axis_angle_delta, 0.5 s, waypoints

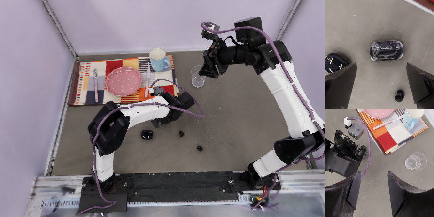R 326 -97 356, 41 73 -54, 87 -50 -2, 47. L 282 60 63, 51 30 -80, 49 -87 -2, 87. Camera -179 29 951, 50 3 -87, -1 -100 -5

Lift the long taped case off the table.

right position: 0.0 -0.1 -0.1; rotation: 0.60 -0.01 -0.80 0.5; gripper: 4.8
left position: 1.1 -0.5 0.4; rotation: 0.32 -0.67 0.67 6.6; gripper: 8.8
